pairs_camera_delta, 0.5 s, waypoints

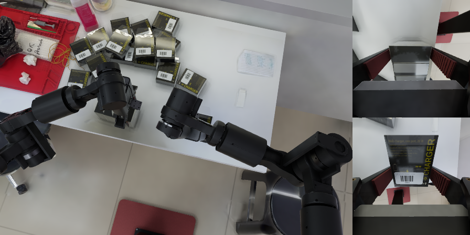R 77 46 1060, 26 5 96, 94 23 -27, 73. L -164 -15 1110, 0 28 96, -25 93 -27, 84. Camera 1130, 0 -27 -96

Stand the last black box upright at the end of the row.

R: position x=-29 y=-17 z=-15 rotation rx=+4.2 ry=+5.3 rz=-13.1 grip=-5 | L: position x=+0 y=-9 z=-31 rotation rx=+0.1 ry=+0.3 rz=+0.1 grip=+2
